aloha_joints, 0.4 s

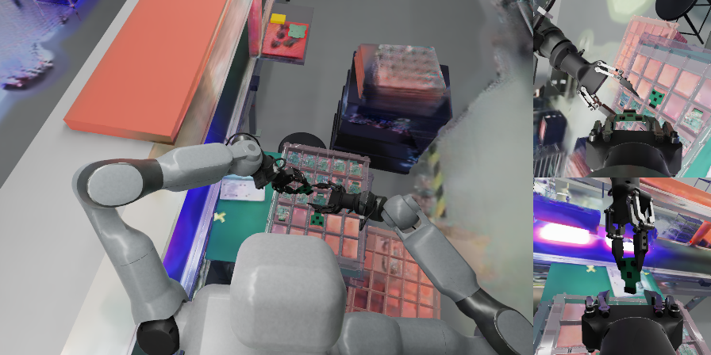R joints 35 1 -67 119 54 -14 -42, 442 -146 272, 38 75 -54, 92 -25 29, 64. L joints 102 72 -73 -103 -37 -21 20, 445 -108 305, 9 -65 -75, -26 71 -65, 53. Camera -49 -9 1244, 49 2 -87, 7 -100 2
[1.772, 1.257, -1.267, -1.798, -0.640, -0.375, 0.348, 0.59, 0.603, 0.017, -1.168, 2.076, 0.944, -0.243, -0.738, 0.72]

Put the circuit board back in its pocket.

[1.817, 1.198, -1.313, -1.820, 0.364, -0.509, -0.059, 0.14, 0.667, 0.086, -1.114, 2.128, 0.907, -0.499, -0.739, 0.72]
